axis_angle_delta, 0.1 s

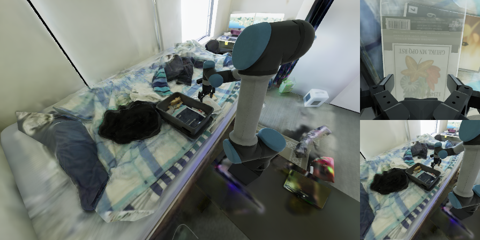R 495 -187 98, -5 -4 -100, -28 -96 5, 85. Camera 63 505 769, 48 -44 -76, -70 -71 -4

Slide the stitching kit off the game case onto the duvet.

position: 0.0 -0.1 -0.5; rotation: 0.41 0.63 -0.66 0.6; gripper: 7.0
